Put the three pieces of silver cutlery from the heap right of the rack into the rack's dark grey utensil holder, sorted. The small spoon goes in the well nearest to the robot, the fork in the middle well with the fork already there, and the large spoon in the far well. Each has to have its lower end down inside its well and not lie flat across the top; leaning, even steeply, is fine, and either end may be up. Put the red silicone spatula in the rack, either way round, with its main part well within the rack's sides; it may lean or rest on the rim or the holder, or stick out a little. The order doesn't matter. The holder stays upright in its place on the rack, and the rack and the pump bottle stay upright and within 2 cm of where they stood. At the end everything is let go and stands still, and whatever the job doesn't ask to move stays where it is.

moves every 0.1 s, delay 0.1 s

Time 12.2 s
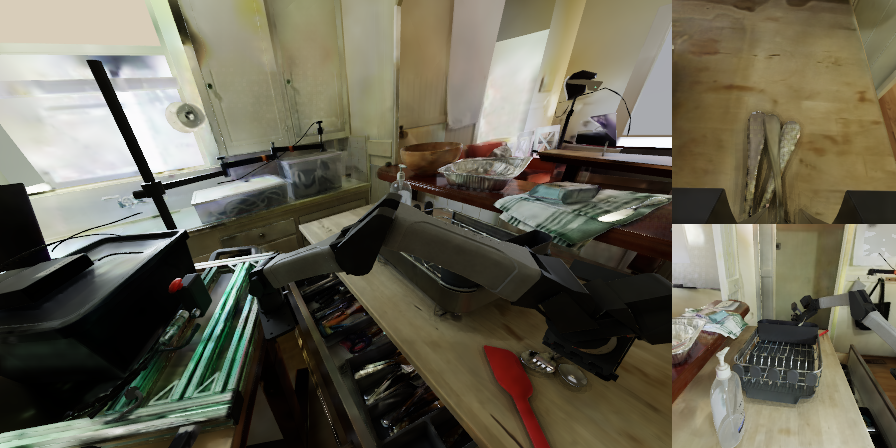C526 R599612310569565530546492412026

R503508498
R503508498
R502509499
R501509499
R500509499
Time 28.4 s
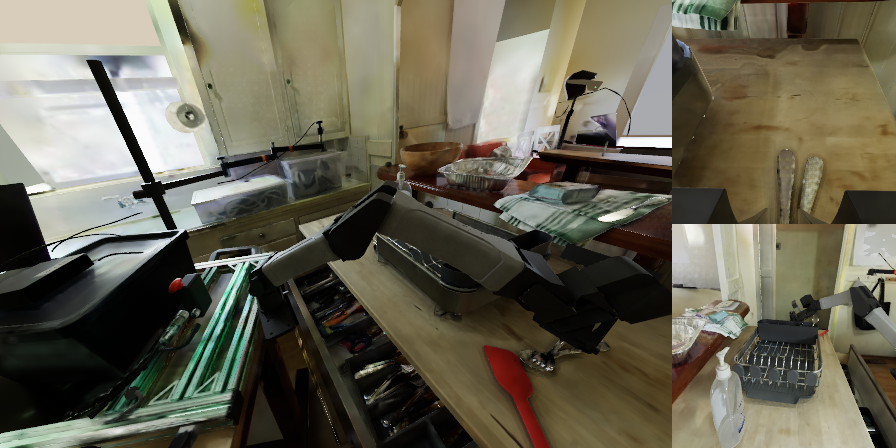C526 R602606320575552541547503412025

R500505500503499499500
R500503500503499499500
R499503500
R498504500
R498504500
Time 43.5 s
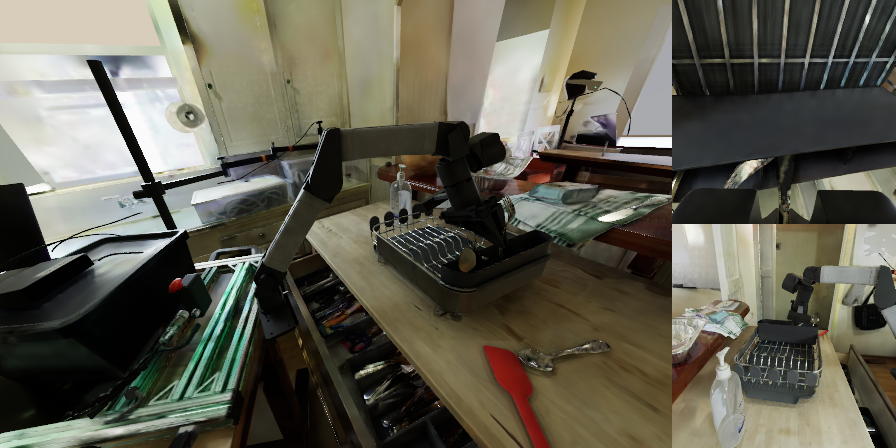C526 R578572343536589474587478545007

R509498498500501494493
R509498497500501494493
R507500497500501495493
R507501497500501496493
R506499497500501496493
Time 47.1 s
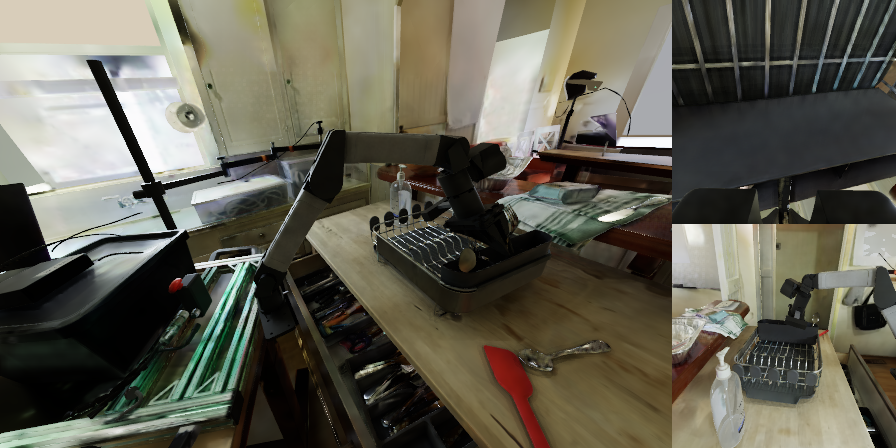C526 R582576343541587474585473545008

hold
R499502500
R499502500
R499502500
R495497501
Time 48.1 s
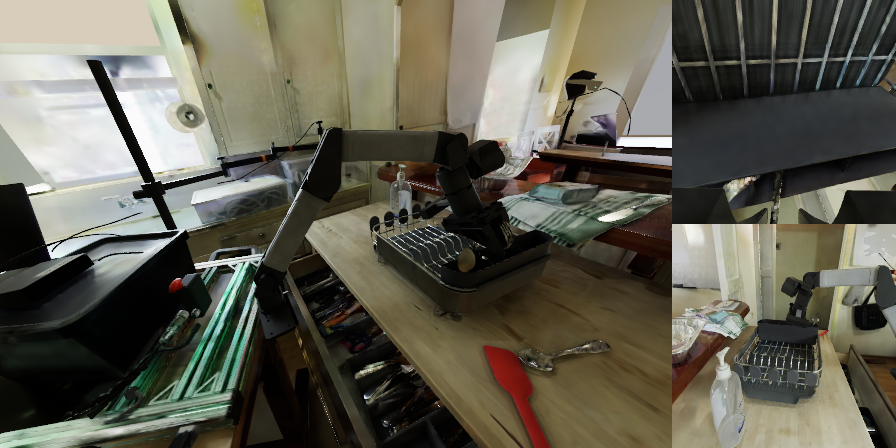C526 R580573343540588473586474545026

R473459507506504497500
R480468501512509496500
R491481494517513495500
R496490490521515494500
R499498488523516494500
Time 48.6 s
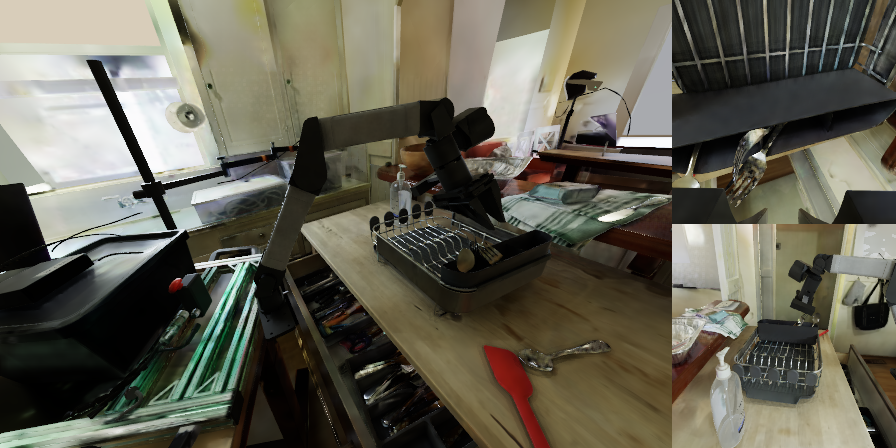C526 R574559344545587478587465535026

R502504490524516495500
R505506493524515495500
R508507494524515495500
R508513494525515496505
R509516493525515496505
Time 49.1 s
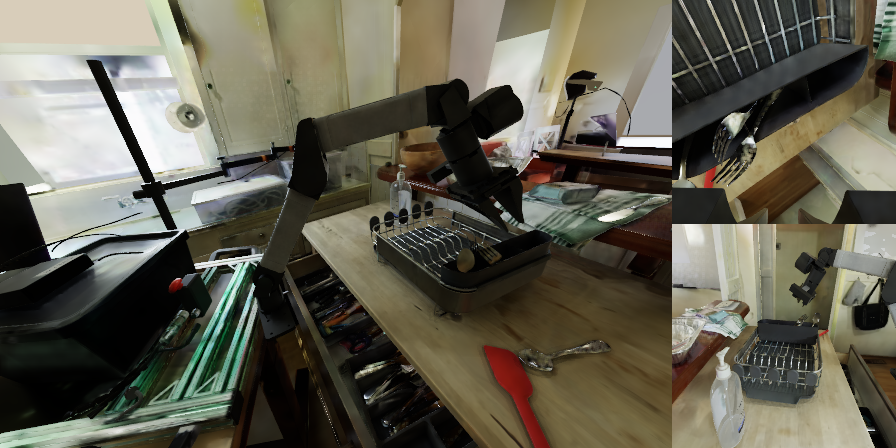C526 R575557336550586489587451506027

R510516492525515496500
R514514492525516495500
R517513491525516493500
R518514491525516493500
R518517490525516494500
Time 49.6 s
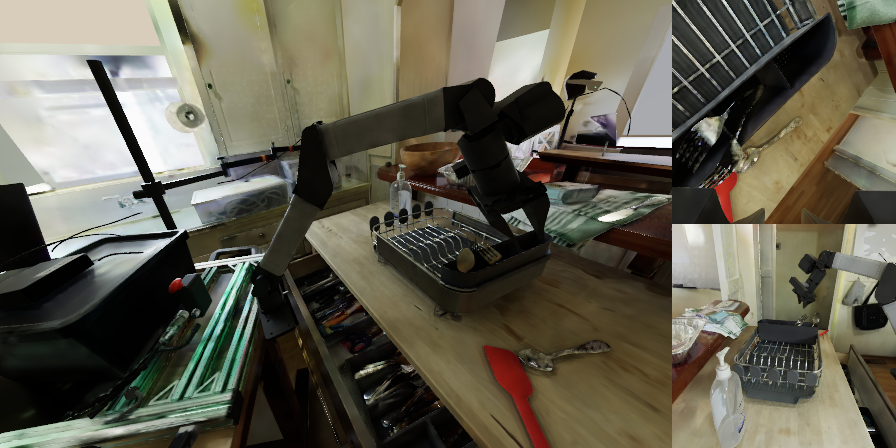C526 R578561329553585500582449473031

R520519489525516494500
R521521489525516494500
R521523490525516494500
R523525490524516494500
R524527490524516494500
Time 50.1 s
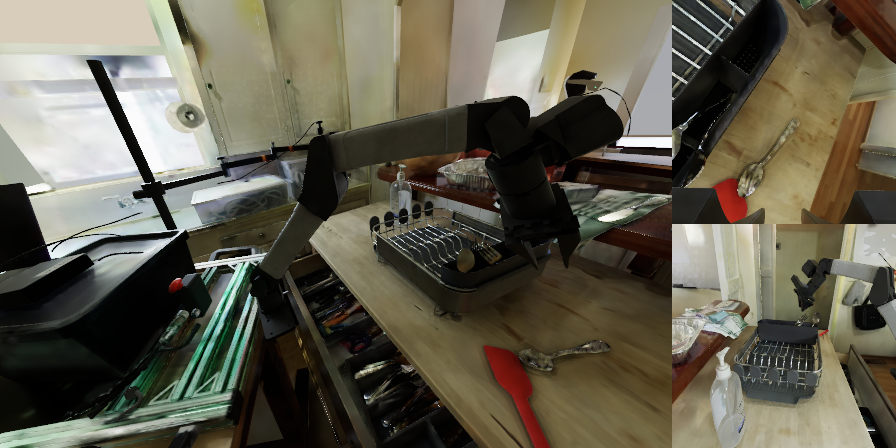C526 R582568320559580509569456443031

R525532491524516495500
R525536492525516496500
R525540494525516497500
R524543495525517497500
R524543498525516497500
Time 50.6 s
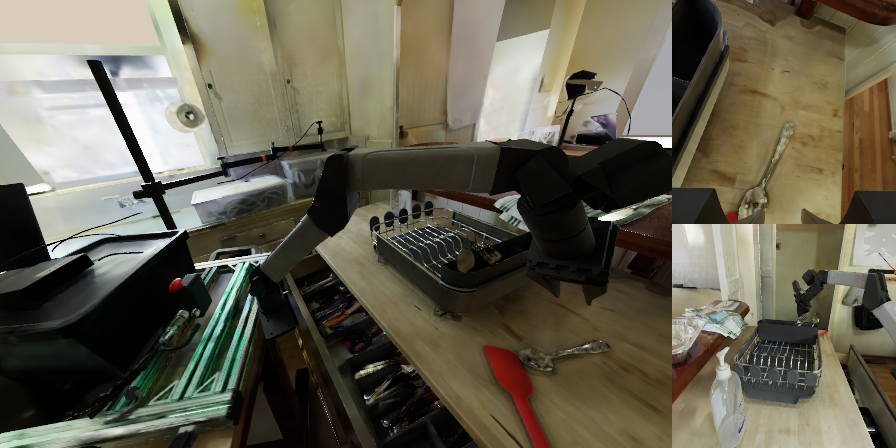C526 R589580314564575516552472419031

R524544500525516497500
R519534503519511497500
R516535505518510498500
R514533507517508498500
R515531506516508498500
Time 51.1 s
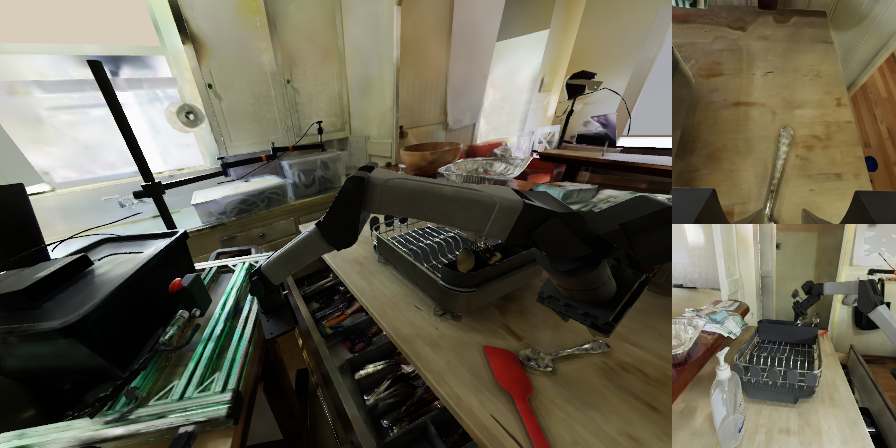C526 R595593312569570519535491407031

R512530505514506499500
R508529505511505500500
R505526506509503500500
R503523506508502499500
R504521506507502499500
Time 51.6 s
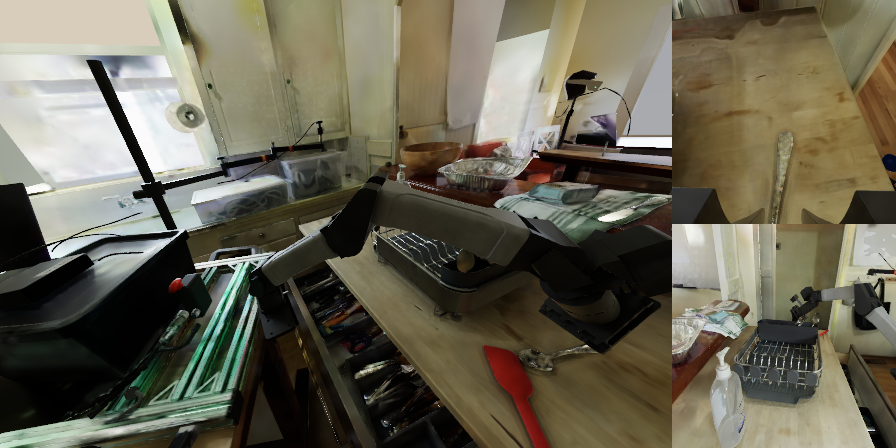C526 R598600312571567521528501404031

R503521505506501500500
R503519504506501500500
R503520505506501500500
R501520505506501500500
R500519505505500501500
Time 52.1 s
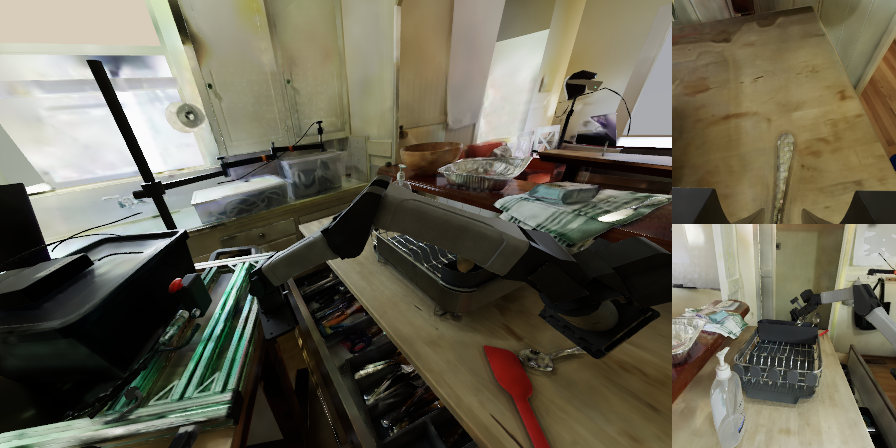C526 R599603313573565522525505403031

R499517505504500501500
R500513504503499501500
R500512504503499500500
R500512504503499501500
R499512503
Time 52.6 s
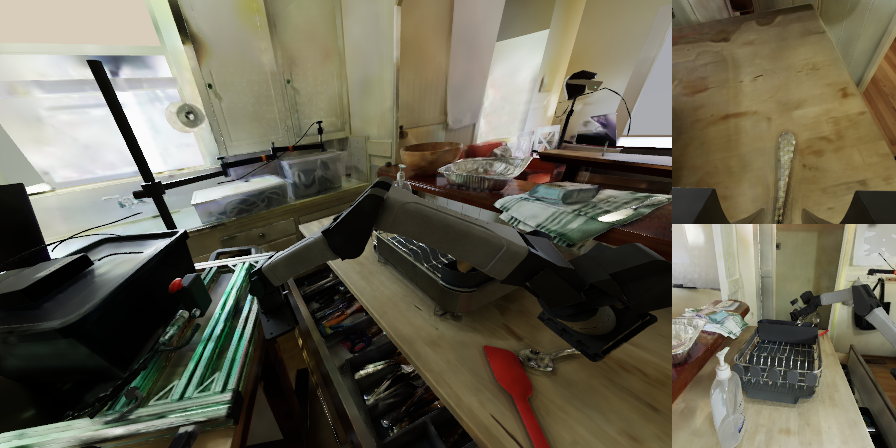C526 R599605313573564523525506403031

R498510503
R499505501
hold
R500498500
R501498500
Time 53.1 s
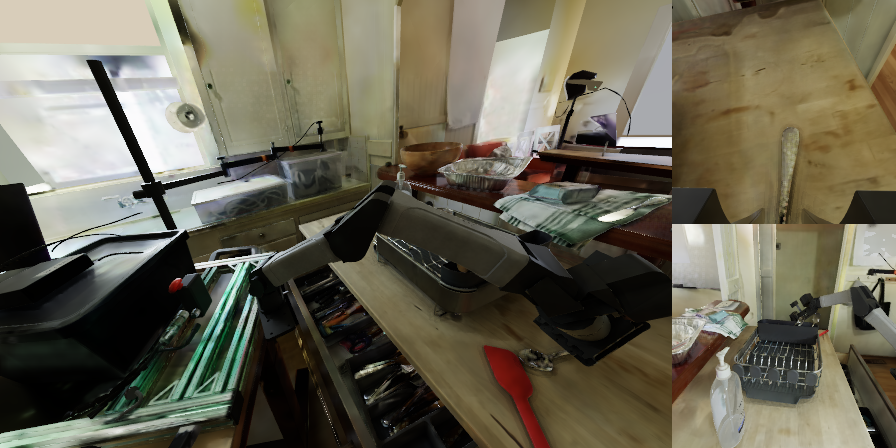C526 R599608314572565525525509404031

R501498500
R500498500
hold
hold
hold
R500498500
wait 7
R500498500
R500501500
R499504500
R499506500
R500504499
R502502499
R503502499
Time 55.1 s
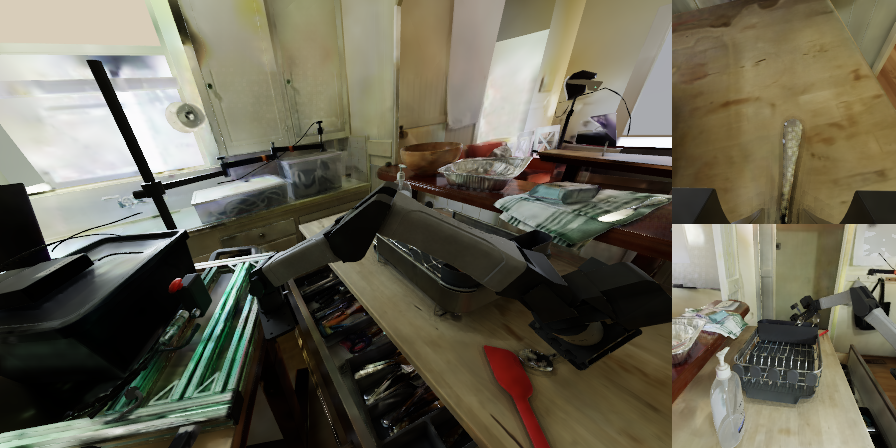C526 R598612314571566525525510404031

R502504499
R501506500
R502504499
R502505500
R502505500
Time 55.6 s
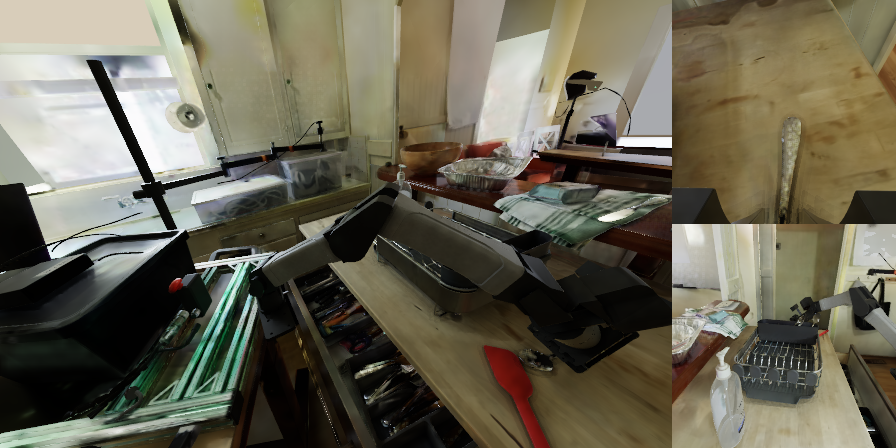C526 R598613314572565525525510404031

R501507500
R501506500
R501505500
R501504500
R501505501
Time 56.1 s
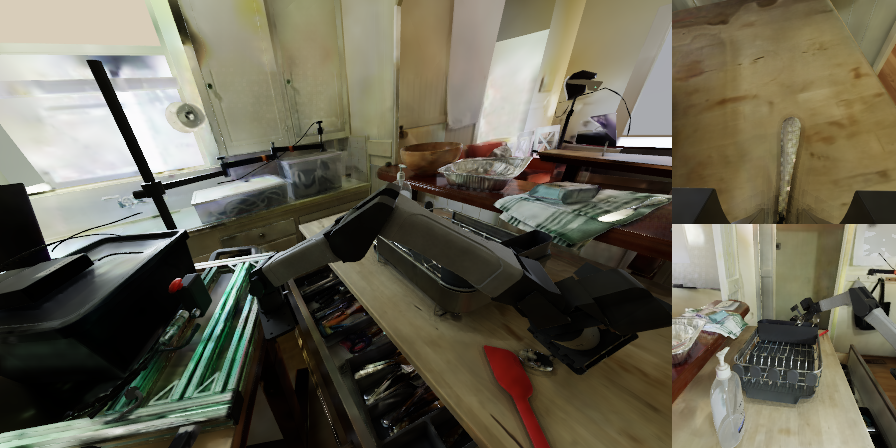C526 R598614314572564525525509404031

R500505501
R500505501
R500505501
R500504501
R500504501
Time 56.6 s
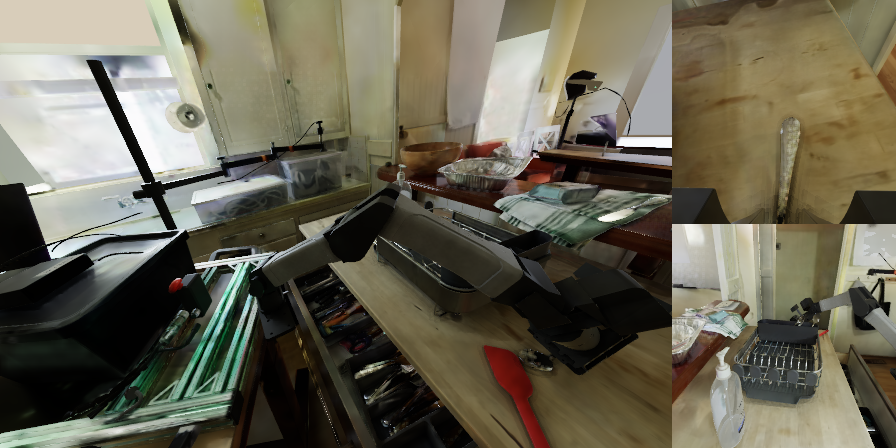C526 R598614314573564525525509404031

R500504500
R500504500
R500504500
R500503500
hold
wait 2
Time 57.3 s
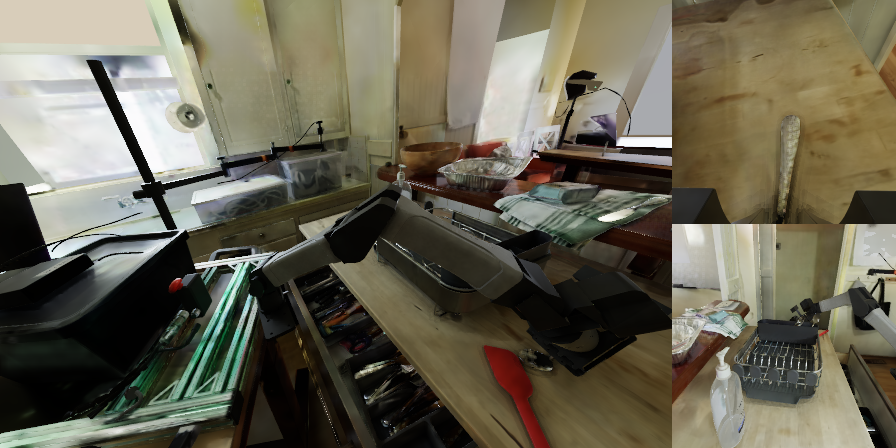C526 R598615314572565525525509404031

R500500499500500499468
R500501499500500499468
R500501500500500500482
R499501501501500500491
R499501501501500500491
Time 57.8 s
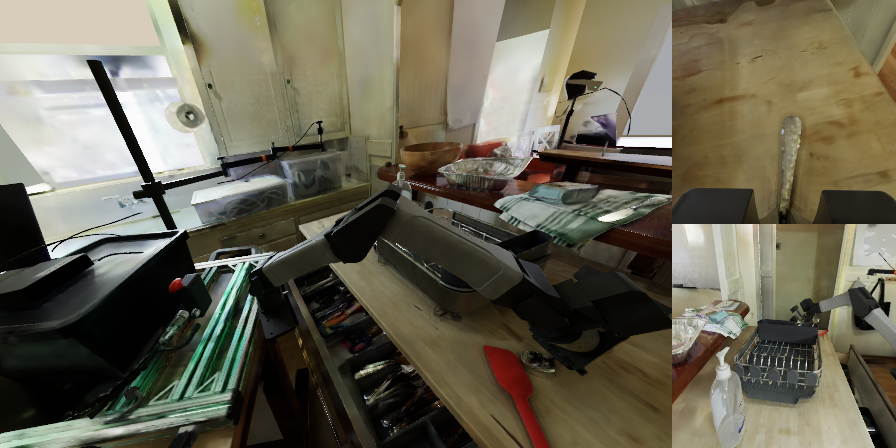C526 R598615314573564525525509404009

R499501501501500500491
hold
R498501501
R498501501
R498501501
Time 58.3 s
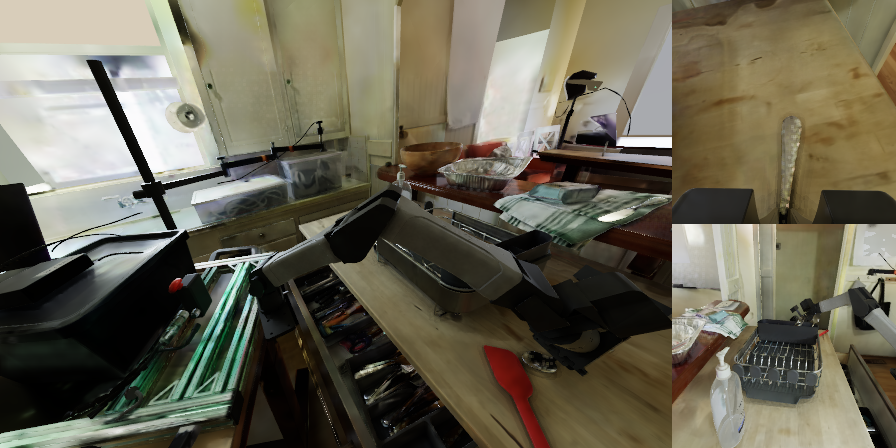C526 R599615314573564524525509403009

R498501501
R498501501
R498501501
R498501501
R498501501
R498501501
R498501501
R498501501
R498501501
R498501501
R498501500
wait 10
R499494500499500501491
R500487500
R500473499495497501491
R502458497490495500491
R504441496483492497491
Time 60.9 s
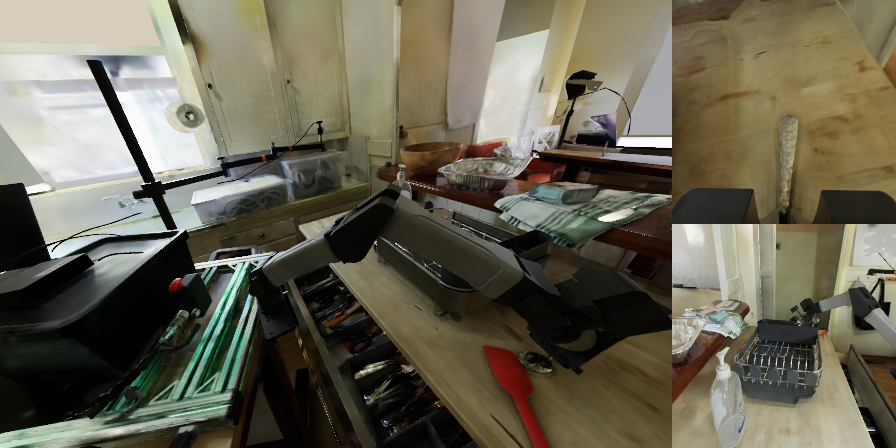C526 R597615315571565526525511404009

R509425494477489493491
R514430495480491490491
R516422497477489487491
R515418497475487486491
R515429495479490486491
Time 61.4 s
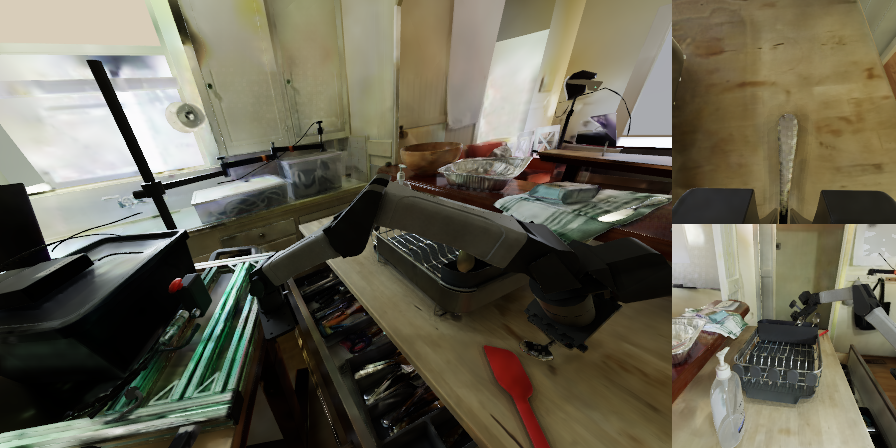C526 R593607316562575523535500406009

R515426496478489486491
R513424499476488486491
R512420502473486487491
R514428502478488486491
R514425503477488486491
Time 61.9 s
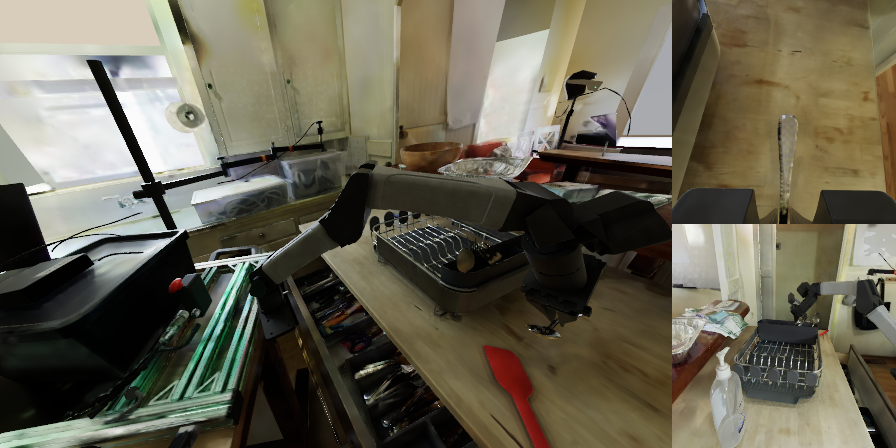C526 R590594318558580516550481416009

R511426504476487487491
R509424506473486488491
R508422508472485488491
R507421513471484488491
R507423514471484488491
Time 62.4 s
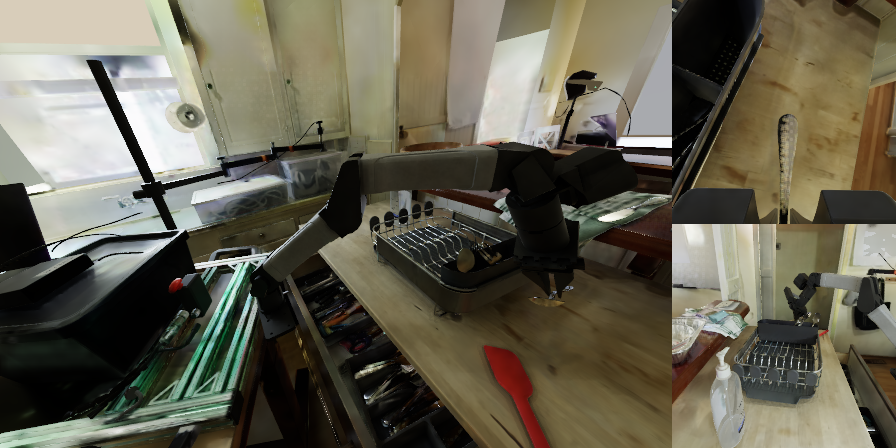C526 R589582323555583508565464433009

R506426514472484488491
R506429513472484489491
R507431512472485489491
R508433513472485489491
R507435515472485489491
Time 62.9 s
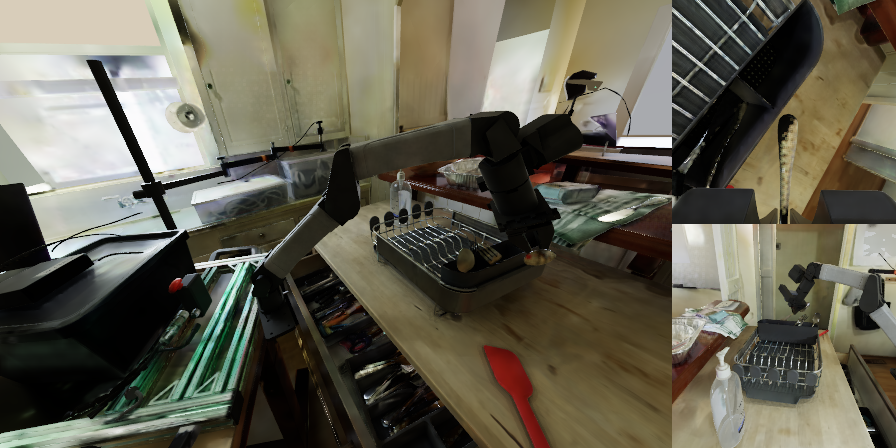C526 R587571332552586497579451462009

R506436516473485490491
R507436516473486489491
R508438516473486489491
R507442519474486490491
R507445521475485491491
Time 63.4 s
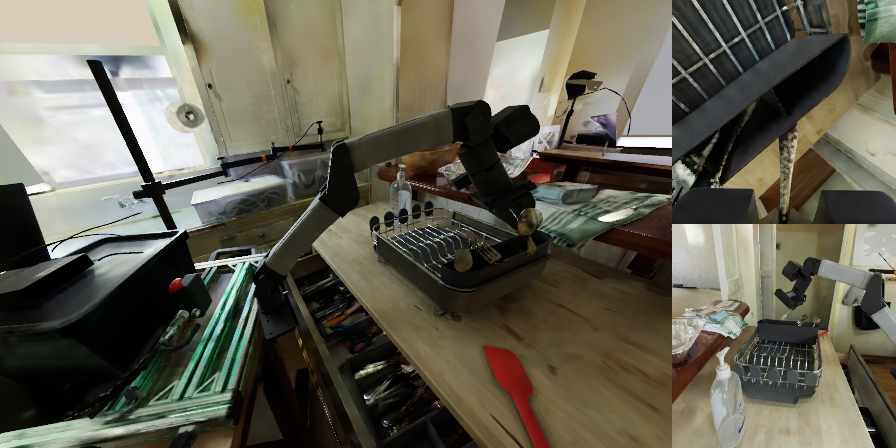C526 R586564338550585482585448491009

R508448523476485492491
R508453516483489491491
R508455514484490491491
R509457512485491491491
R510457512486492490491
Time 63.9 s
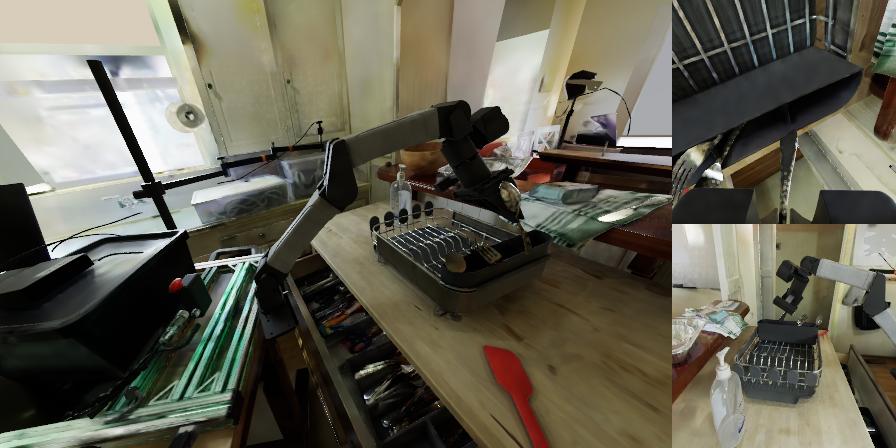C526 R585559346550581469587455521009

R510459510490494489491
R512462510492494489491
R513465510493495489491
R514467512492494489491
R515472512492495489491
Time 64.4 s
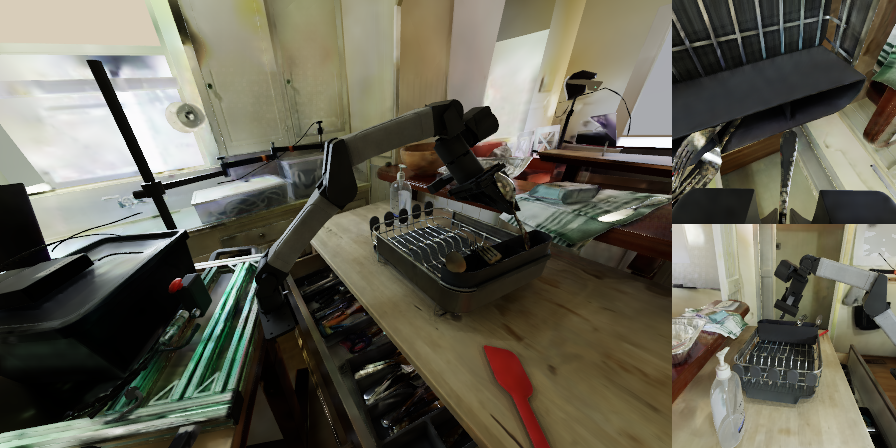C526 R585556349550579464586461533009

R516476512492495490491
R516476509494496489491
R516474505496498488491
R516476503498499488491
R515475503499499487491
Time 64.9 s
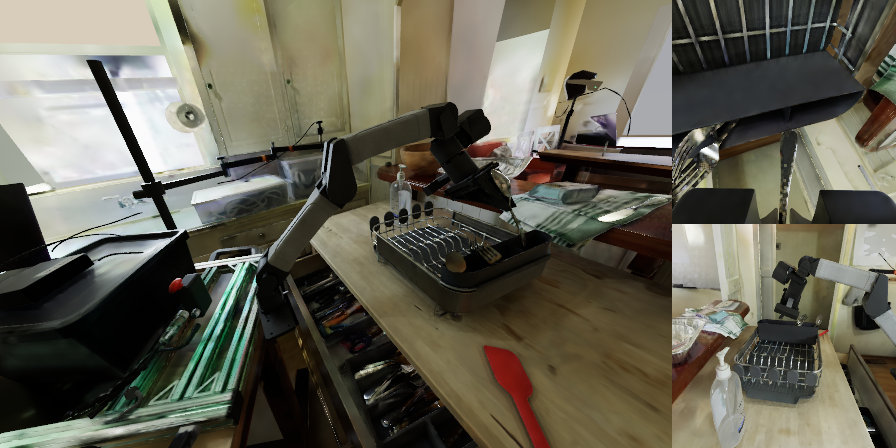C526 R585555352550577460584466541009

R515476504500499487491
R515476504500500487491
R514476504501500488491
R511478503501500489491
R509486503501500492491
